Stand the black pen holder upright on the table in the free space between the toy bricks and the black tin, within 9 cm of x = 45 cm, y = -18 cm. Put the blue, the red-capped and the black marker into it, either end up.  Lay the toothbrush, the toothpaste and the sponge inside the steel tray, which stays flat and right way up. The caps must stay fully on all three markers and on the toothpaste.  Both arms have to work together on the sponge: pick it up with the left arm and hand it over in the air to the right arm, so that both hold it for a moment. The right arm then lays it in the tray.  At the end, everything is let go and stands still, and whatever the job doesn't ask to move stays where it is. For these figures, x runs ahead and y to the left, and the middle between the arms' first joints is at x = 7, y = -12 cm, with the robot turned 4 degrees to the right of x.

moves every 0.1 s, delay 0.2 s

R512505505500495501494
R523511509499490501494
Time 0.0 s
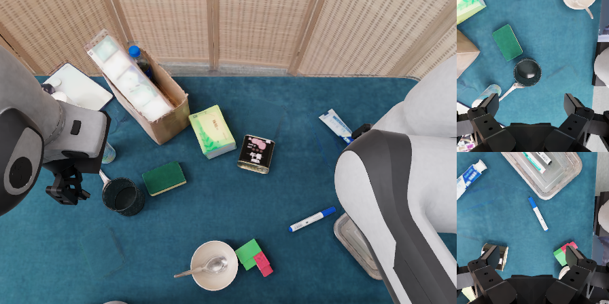C569 R562644288498600497495497400085e558557172 L437645291501600496495496400085e432558176

R536517514499484502489
R544523518498480501494
R541522517497482501495
R541522518497481500494
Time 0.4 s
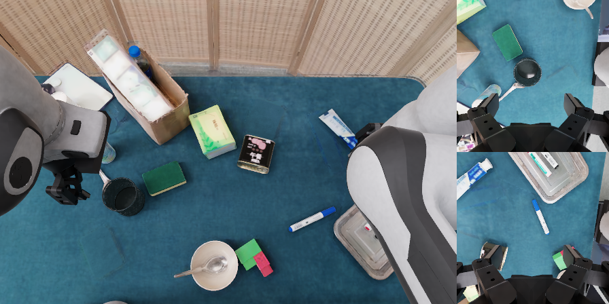C569 R568646290496600498507499400074e559556175 L437645291501600496495496400085e432558176

R542522520497480500494
R538519518497482499494
R540520518497481500493 L497507499499504499493
R542521519497479500494 L495514498499507498493
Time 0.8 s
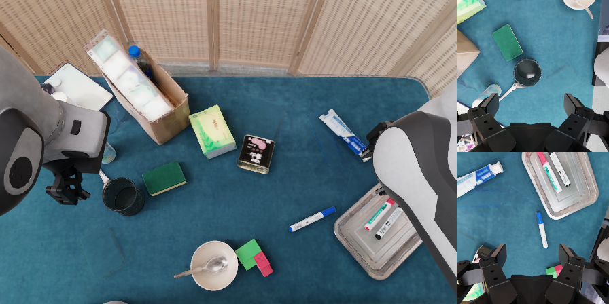C569 R579652295494600496525498403068e562553184 L437645291501600496495496400085e432558176

R538519518497481499494 L494517498499508497494
R540520519497481499494 L492524497498512496493
R541521520497479499494 L491529496497516495493
R537520518497481499495 L492529496497516495494
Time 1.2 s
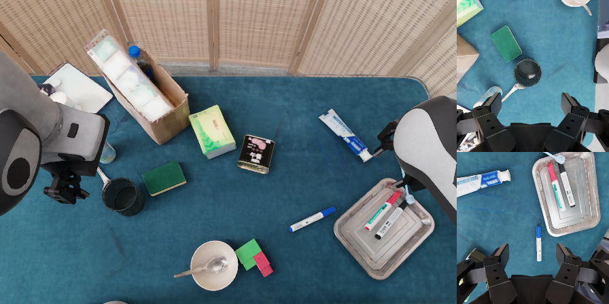C569 R588656298493600495541498409062e564551193 L436646291502600496489497401078e431558176

R539521518497480500494 L493531497496517495493
R540522519497479500495 L493531497496518495494
R536520518497481500494 L494528498496516496493
R537521520497481500494 L493529498496517496493
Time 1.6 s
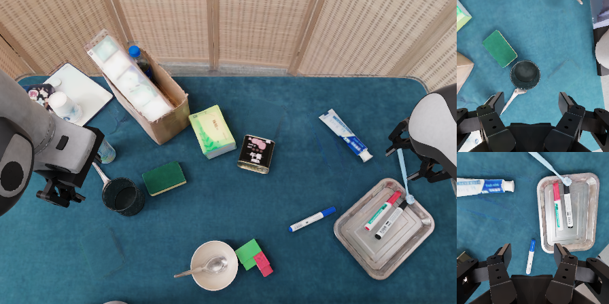C569 R599661302494600493557498418053e566550203 L433652290507600494473496404068e430557178

R537523521497480501494 L492531498496519496493
R532521520498482501494 L493529498496517496494
R533525521498481502494 L493530497496518496493
R533527521498480503494 L492531497496519496493
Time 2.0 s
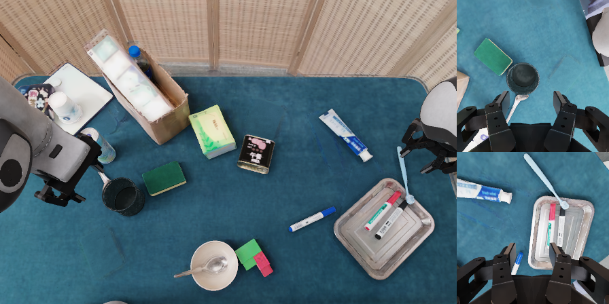C569 R612666307496599489574496433044e568551216 L431659289511599490455496411058e427556183

R530526519498483503495 L493528497497517497494
R532529519498482503500 L493530497497517497493
R533533519498481503500 L493531497496519496493
R530531517498483503500 L494529497496517497493
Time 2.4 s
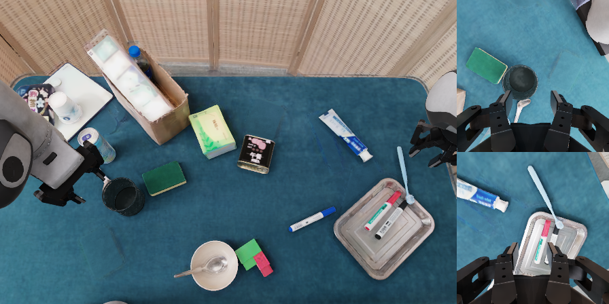C569 R620671310497599487584496446039e569553226 L429664289514598486442497419051e425554188

R529536516498483503500 L494531497496518496500
R528540516498481503500 L493532497496519496500
R523537514499483503500 L494529498496517497500
R518542513499482503500 L494530498496516497500
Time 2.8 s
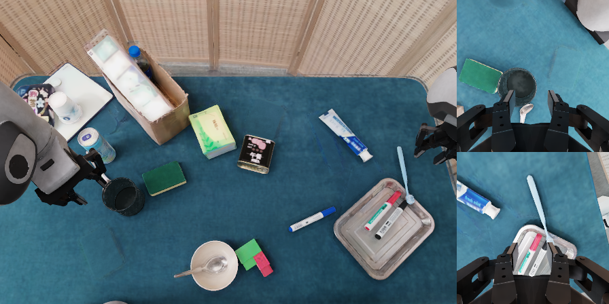C569 R629681314497599485594497465039e571558239 L428672288516597481427499432044e424552195

R513543511499483503500 L495529499496515498500
R510542510499484503500 L496527500497514498500
R506531508500489503500 L497521501497510499500
R504527507500493502500 L498518502497506499500
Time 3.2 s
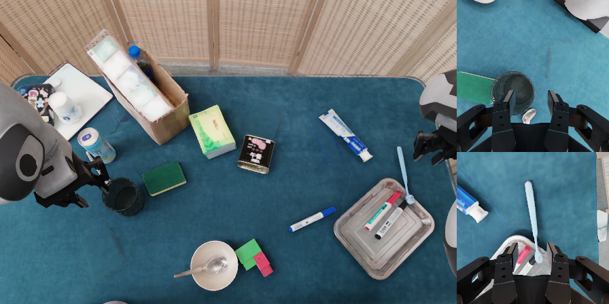C569 R634690316499598483598498480039e573562247 L427678287517596477418500442044e424551201

R502523506501496502500 L498516502498503500500
R501521506501497502500 L499515503
R501520505501497502500 L499514502
R501519504501498502500 L500513501
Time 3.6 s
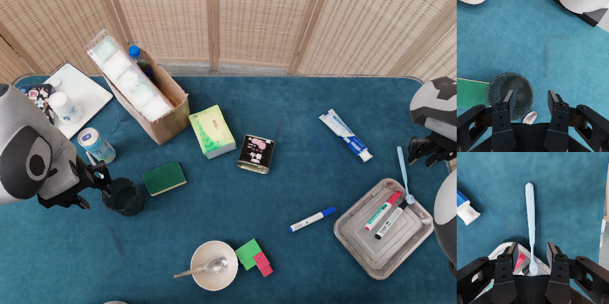C569 R635698317500598482599498488039e574566253 L426682287516596475415500447044e424551206

R501518504 L500513501
R501517504 L501513501
R501517504 L501513500
R501517505501498502500 L502513500
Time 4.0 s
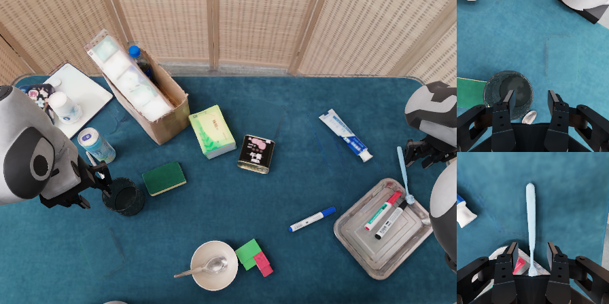C569 R635701317500598481599498490039e575568255 L426684287515596475415500447044e424551208

R501514505 L502511500
R500511505 L503510500
R500508504 L503509499
R500507504 L503508499
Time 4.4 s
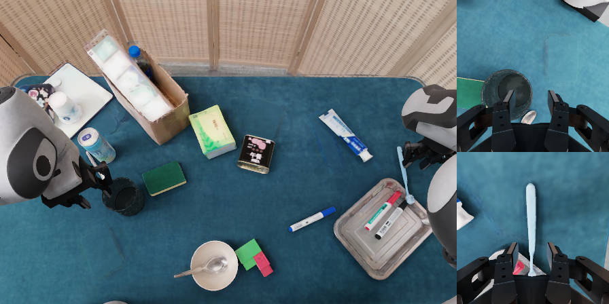C569 R635704317500598481600498491039e576569256 L425685287514596475415499448044e425550210

R501506504 L503508499
R501506504 L503508500
R501506503 L502507500
R501505502 L501505500
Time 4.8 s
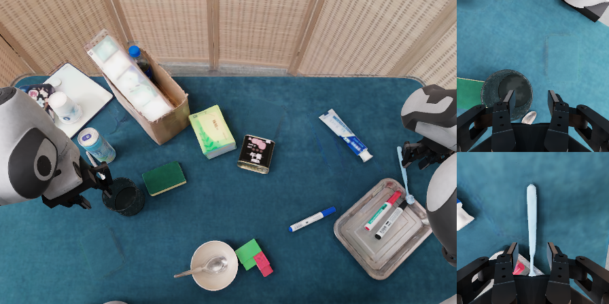C569 R635704317500598482600499491039e576569256 L425686287515596475415499448044e425550210

R500503502 L501503500
hold
L500498501
L500497501
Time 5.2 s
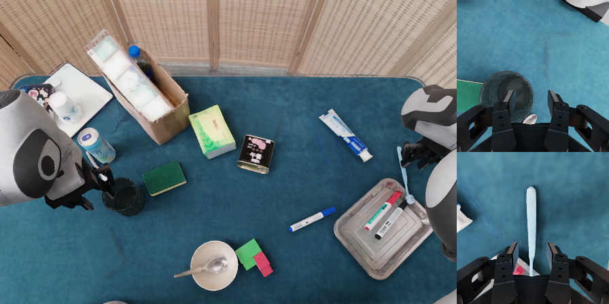C569 R635706318499598482600500491039e576570257 L426688287516595474415499448044e425550213

L500497501
L500497501
L500498501
hold
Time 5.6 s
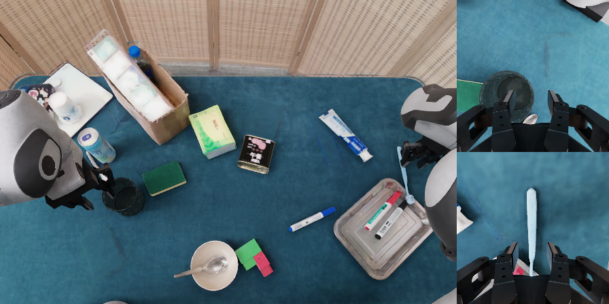C569 R635706318499598482600500492039e576570258 L426688287515595474415499448044e425550213

hold
hold
hold
hold
R499499498
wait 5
R499510497500502500500
R498521495
R499527496 L500513497
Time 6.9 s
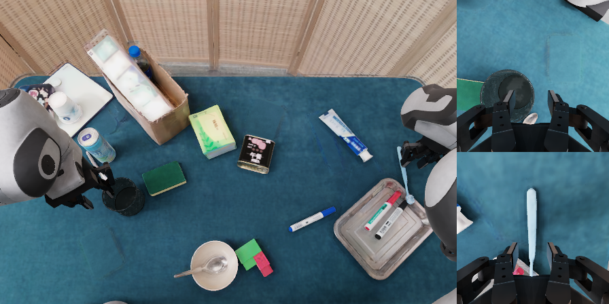C569 R635706318498598482600500491039e576571258 L426687287515595474415500448044e425550213

R501530498 L499527496
R502528501 L498535496
R502525503 L497540496
R502518504 L497538497
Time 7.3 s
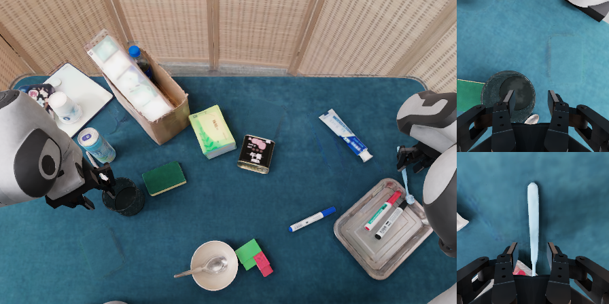C569 R634712316498598482599500489039e577572259 L427690287518595474415502448044e425550215

R502512505 L497532499
R503508506 L497523500
R503506506 L497516500
R503506505 L497511501
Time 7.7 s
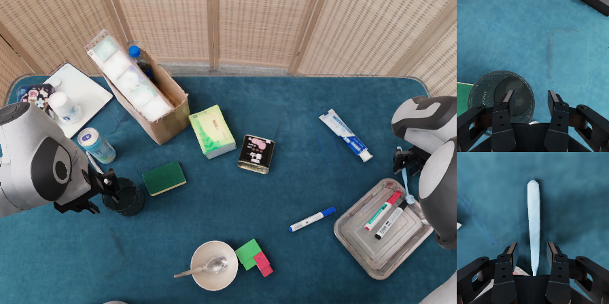C569 R634715316498598482599500489039e578574261 L426698286517595473415501448044e427551222

R503505504 L497509502
R502504503500500500461 L497508502501501501460
R502502502500500500461 L497508502501501501460
R501500501500500500463 L498508501500501501460
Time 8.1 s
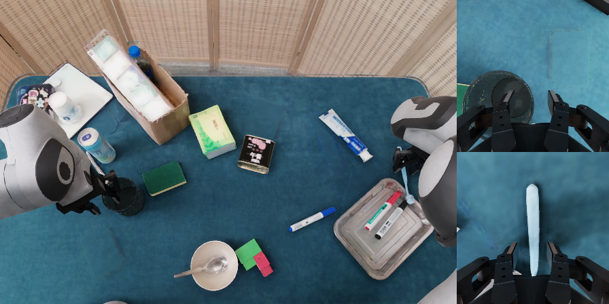C569 R634716317498598482599500489038e578575262 L426698286517595473415501448042e428551224

R500499500500500500478 L499507500500500501475
R499498499500500500491 L499504499500500501491
R499499499500500500491 L499504499500500501494
R499499499500500500491 L499504499500500501494
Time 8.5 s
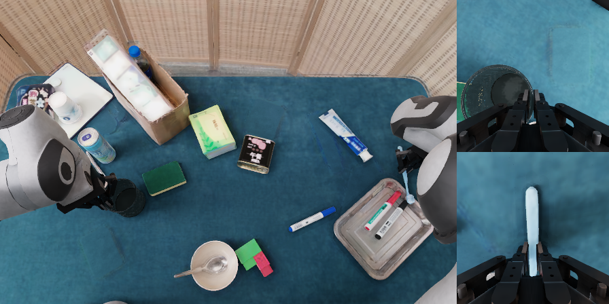C569 R635716317498598482599500489010e578575262 L426699287517595474414501448006e428551225

L499504499500500501494
L499504499
L499504499
L499504499
L499504499
L499504499
L499504499
R499487499 L499490499
R499475499 L499476499
R498460496500504500491 L508456499
R497449491500508500491 L517436499
R496451481500512499491 L530436500
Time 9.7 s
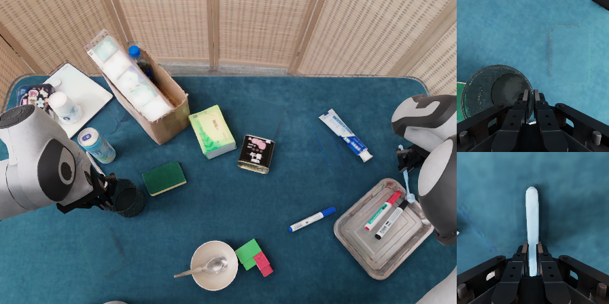C569 R635713318498599484599500489010e578573260 L426698287516595473414500449006e427551222

R494459473500514498491 L538444499
R491468466499515498491 L542458496
R490480471498511498491 L529473494
R490487469498511498491 L531483493
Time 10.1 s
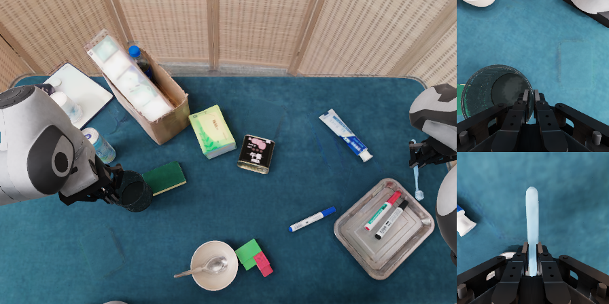C569 R635701315495599487597502477010e576567253 L437684289517595474414502449006e425550212

R490491467498512497491 L535489493
R491492463499514496491 L542490493
R493492469499511496491 L533491494
R493493468499511496491 L534492495
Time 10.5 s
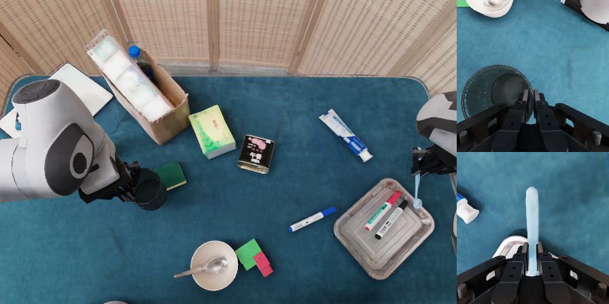C569 R633699309493599488595503468010e575563247 L446682288516595474414501450006e426550210

R492493466500512496491 L536494497
R491494463500514496491 L542495499
R492495469500510496491 L532496500
R491494468500511496491 L534497501
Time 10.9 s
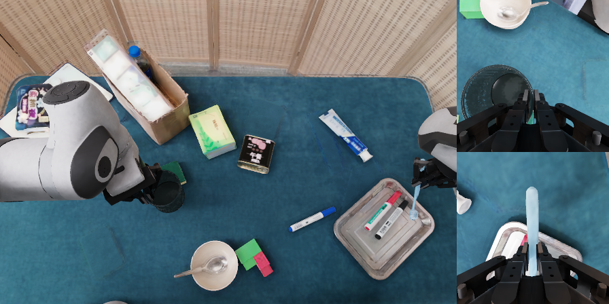C569 R631698299493599490589502455010e574559240 L459681287517595473414501450006e427550210

R491494468500512496491 L536497503
R490495465500514496491 L542497504
R492495472500510497491 L533496505
R491495471500511497491 L535497506
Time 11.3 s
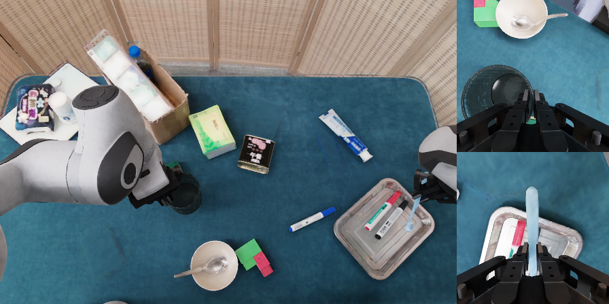C569 R629698291493599491583501445010e574556234 L470682286517595474414501449006e429550212

R491496469501512497491 L538497507
R491496465501514497491 L544497507
R492496472501511497491 L535497506
R491498472501511497491 L537500506
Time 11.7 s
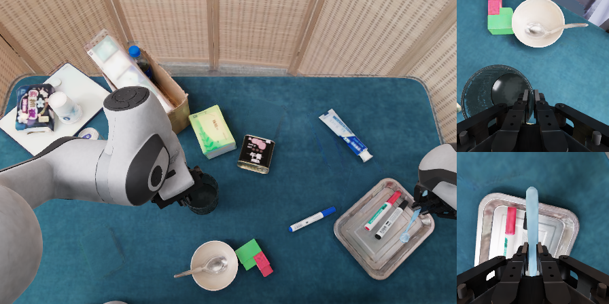C569 R627699283493599493577500436010e573554228 L481683286517595474414501449006e433550216

R492499472501511497491 L539502506
R492501470501512497491 L541502506
R494501473501510498491 L535501506
R495504479501507498491 L527506506
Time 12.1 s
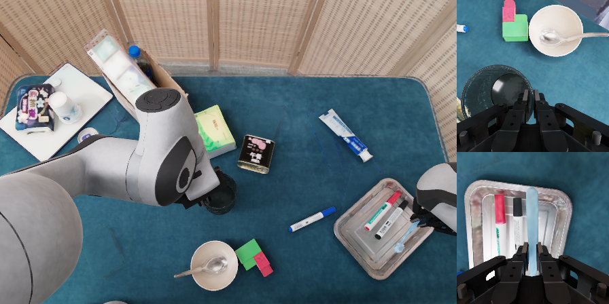C569 R625700275494600494569500428010e573553222 L492684286516595474414501450006e438551221

R496507486501505498491 L520509507
R498509490501504498491 L514511506
R498509492500503498491 L512509505
R499509493500503499491 L512506505
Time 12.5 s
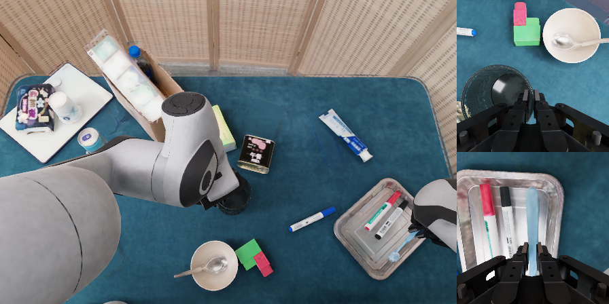C569 R624702270494600496566501425010e573552220 L498689286516595474414500449006e443552225

R500509494499504499491 L511503505
R501510494499503499491 L511501505
R502511494499503499490 L511501505
R502511494 L511501505
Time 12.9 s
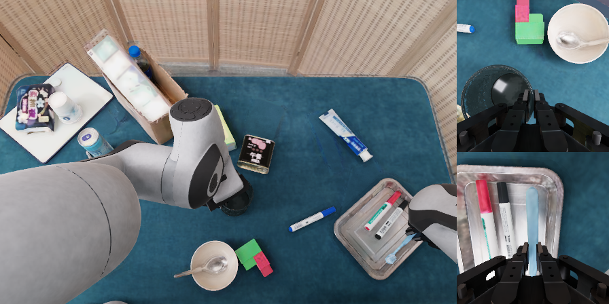C569 R623703269495600497564501424010e573552220 L500693286515595473414499449006e446553229

R502511495 L510500505
R501509496 L509497505
R501507497 L508495505
R501505498 L507493505
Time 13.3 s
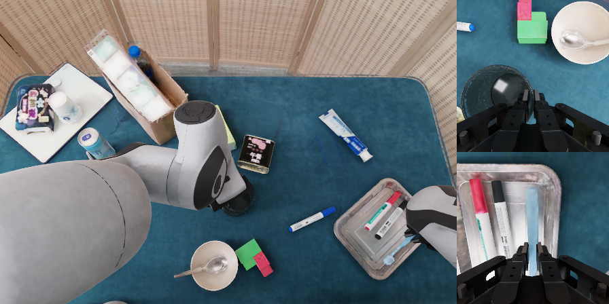C569 R623705268495600497563501422010e574553222 L501695287515595473414499448006e447553230

R501504499 L507492504
R501504499 L506492504
R501504499 L506492504
R500503499 L505492503
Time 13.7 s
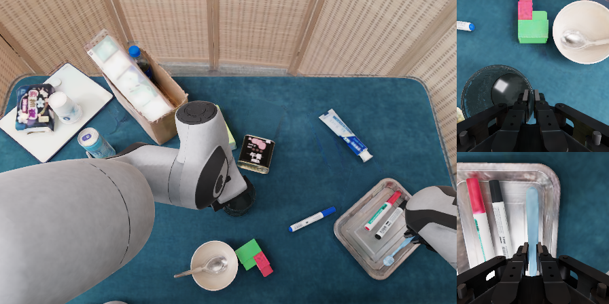C569 R623706268495600497563501422010e574553223 L502695287515595473414499448006e448554231

L503494502
L500495500
L498497499
R499499502 L497497498
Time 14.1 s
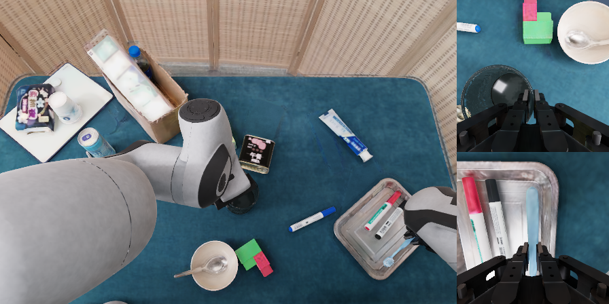C569 R623707267495600496563500422010e574553224 L504694288516595474414500449006e448554231

L498497498
L498497497
L499497497
L500497498
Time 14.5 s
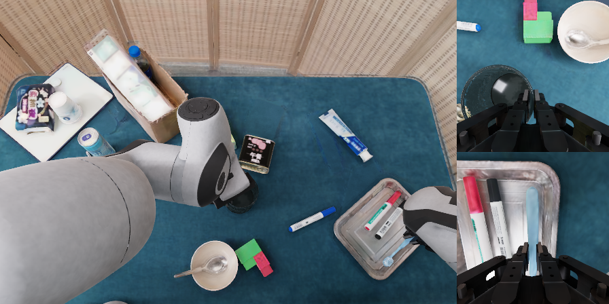C569 R623707267495600496563500422010e574553224 L503694288516595474414500448006e448553231

L500497499
L499498499
hold
hold
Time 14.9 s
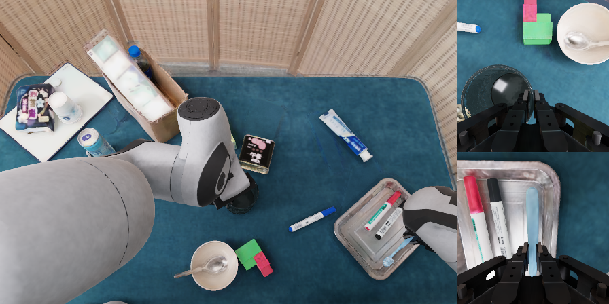C569 R623707267495600496563500422010e574553224 L503693288516595474414500448006e448553231

hold
L498501499
L498501499
L498501499
L498501499
L498501499
L499509499
L499517500
L500520501
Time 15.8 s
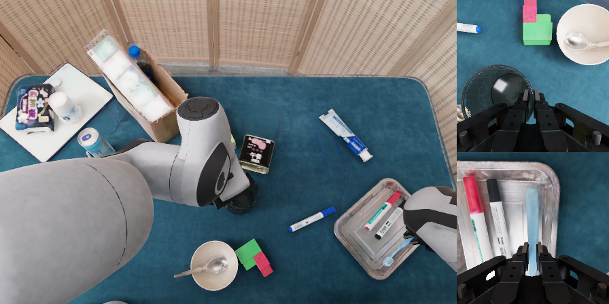C569 R623707267495600496563500422010e574553224 L503693287516595473415500448006e448553231

L501523503
L503521505
L504518506
L505514506
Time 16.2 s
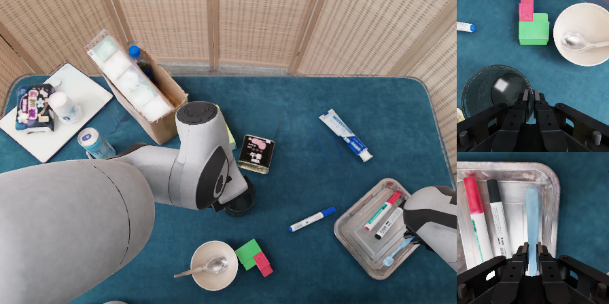C569 R623707267495600496563500422010e574553224 L502696286515595473415498447006e448554231

L505511506
L505510507501501498526
L505509507501501498526
L504509506501501499526
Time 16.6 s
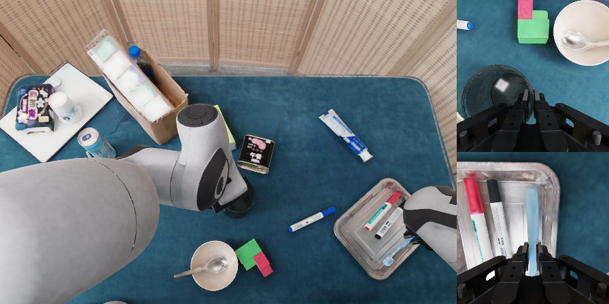C569 R623707267495600496563500422010e574553224 L502697286515595473415498447006e449554232

L504507504500501500513
L504504504
L503501503
L502500503
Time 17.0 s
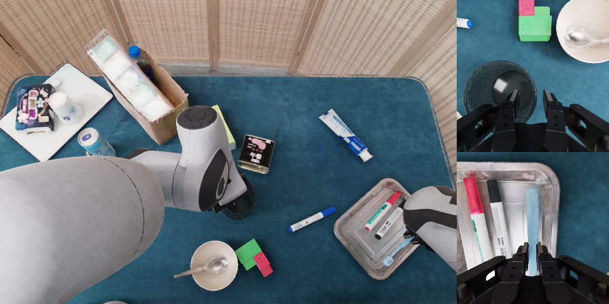C569 R623707267495600496563500422010e574553224 L502699287516595474415500448032e450555234

hold
hold
L499498499
L499498498
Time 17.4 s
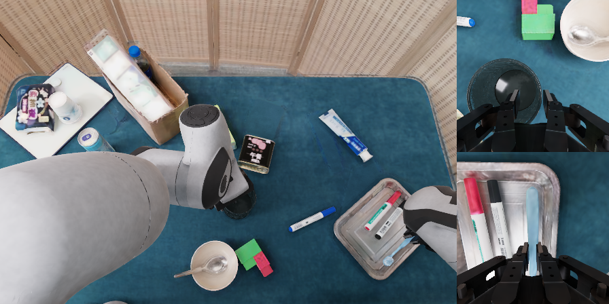C569 R623706268495600496563500422010e574553224 L503700288516595474414500448032e451555235

L499498498
L500498498
L500487498
L499475498
R499510499500501500491 L499462498
R498519500500502500491 L498452499
R498524499 L493446499501497501500
R501528498 L490445499501495501500
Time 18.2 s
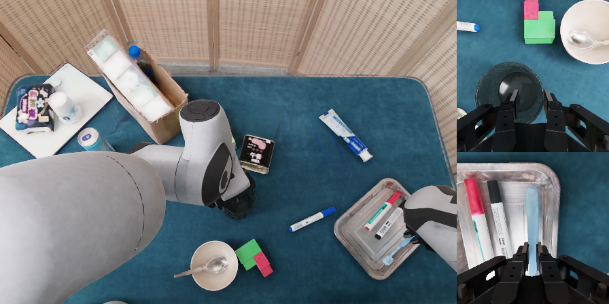C569 R623707268494600498560502420010e574554225 L505694288517594472414500449032e448554232

R504528496497497498491 L479452500501488501500
R506526495497497498491 L469460501501482501500
R509519495498497498491 L457477502500477501506
R511514497499497498491 L449491500500475500506
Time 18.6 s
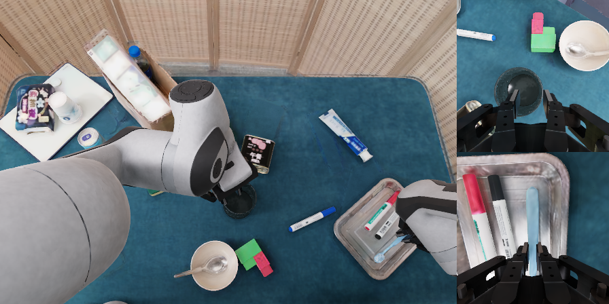C569 R620712268493600498559502420010e574555230 L504680290522594474419502441032e441551224

R511510498499497498491 L447502497499474499513
R510508498499497498491 L450508497499472498508
R508508498499497498514 L454511498500472498515
R508508498499497498511 L456512499500472498508
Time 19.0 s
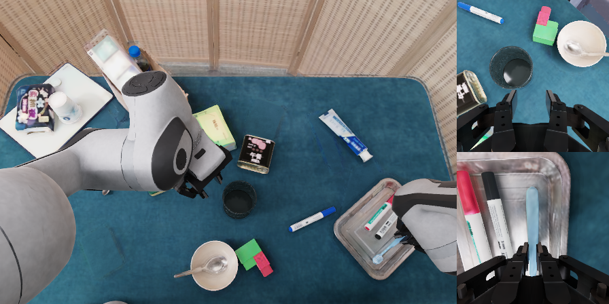C569 R621713268493600497560502420010e575556233 L492678293528593477434502425042e436550219

R507508498499498499511 L458511499501472498515
R505507498 L458510500501471498508
R503493499 L458510500500471497514
R501478500498499501500 L458509499500471497508
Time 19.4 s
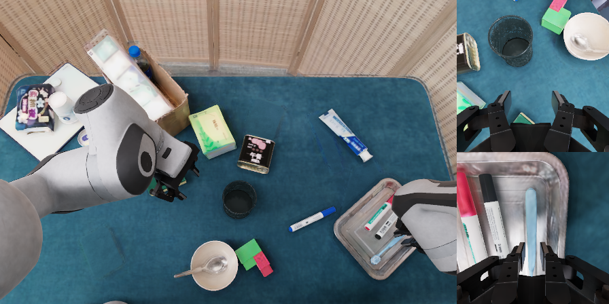C569 R622715267494600496561501421021e576557234 L477683296536592486459502409061e432550217

R499462501495498506500 L459509499500473497515
R494449503492499511500 L461509499500473498508
R492452505494500511500 L472505497500480498507
R491454515492500512500 L472506498500480498507
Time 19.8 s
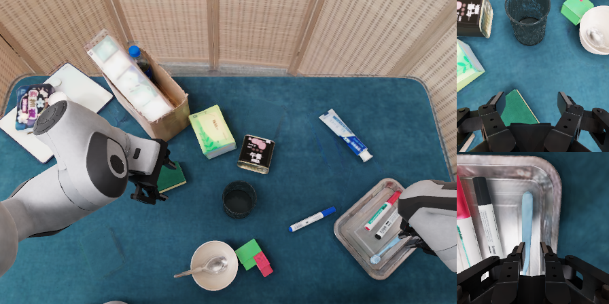C569 R624710267490599490564498423021e576556232 L464687299542591496486502401076e430550216

R489461522489499513500 L471507499500478498507
R490472518489499509500 L476506498500482499508
R492483527487498509508 L473509498500481499500
R491494532485498511508 L471511499499480498500
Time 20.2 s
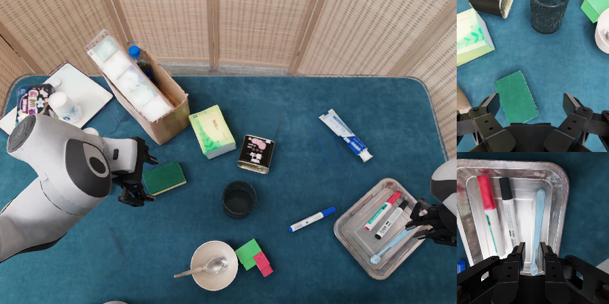C569 R622698273477596484565503424021e575555228 L456689300544590504505502400083e429550216

R493500527486499510508 L475511499499483499500
R496507530486498510500 L475517499499484499500
R498510529487498510500 L477521500499484500500
R498508527488498510500 L479524500498485501500
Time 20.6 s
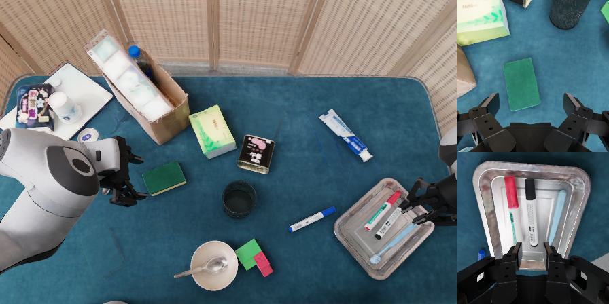C569 R619696283468591473567502426029e575559238 L449691302546588512524501403083e428550218

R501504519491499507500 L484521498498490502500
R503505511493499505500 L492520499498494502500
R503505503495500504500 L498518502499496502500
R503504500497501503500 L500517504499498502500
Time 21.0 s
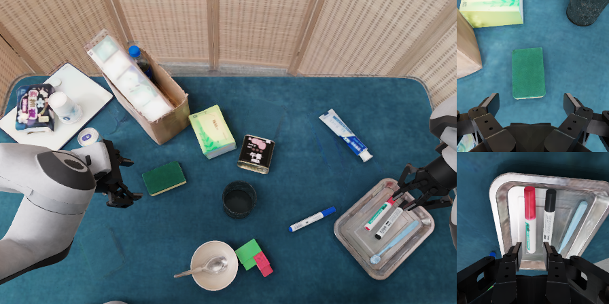C569 R618701290462585464569500428029e577566251 L444696302545587518536500407083e429551222

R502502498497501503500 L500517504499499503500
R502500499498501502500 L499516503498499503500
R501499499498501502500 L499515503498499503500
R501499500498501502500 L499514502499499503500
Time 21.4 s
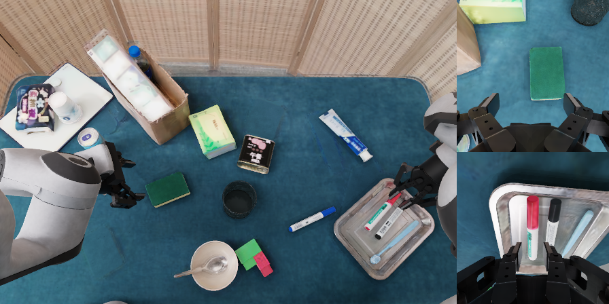C569 R618705291460584462569500428029e579570256 L445699303545587519538500408083e431551227

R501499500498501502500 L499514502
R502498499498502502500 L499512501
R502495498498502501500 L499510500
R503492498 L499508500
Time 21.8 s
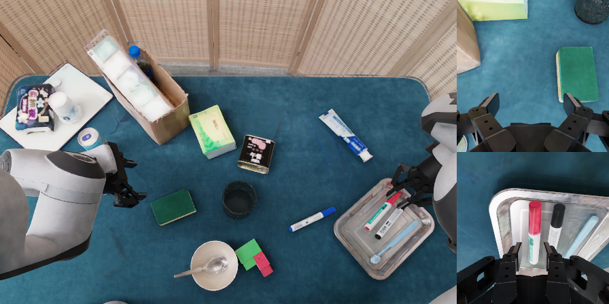C569 R618708292459583461570501428029e579572258 L446701304545587519539500408083e433552230

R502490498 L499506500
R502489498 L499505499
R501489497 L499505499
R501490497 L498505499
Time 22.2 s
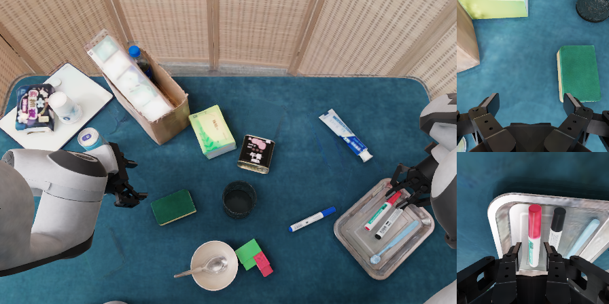C569 R618709292459583461569500428029e580573259 L446702304545587519539500408083e434552232

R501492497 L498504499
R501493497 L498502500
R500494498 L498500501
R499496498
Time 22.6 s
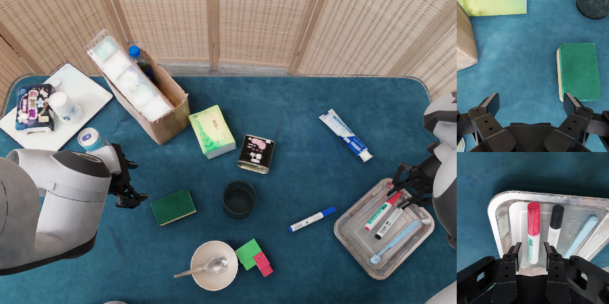C569 R619707292458582461569501427029e580573259 L446703303543589518539500408083e434553232

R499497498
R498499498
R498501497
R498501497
